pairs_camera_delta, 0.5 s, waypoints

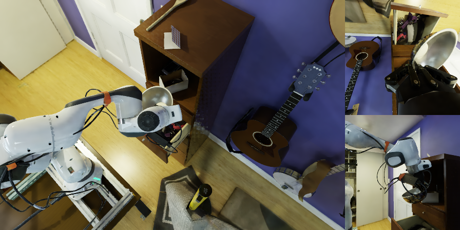R -16 -9 1052, 19 -9 98, -84 -54 11, 10. Camera 1284, 0 -45 -89

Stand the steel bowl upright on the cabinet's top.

position x=-1 y=-38 z=-224 rotation rx=+2.9 ry=+4.3 rz=+36.2 grip=-10
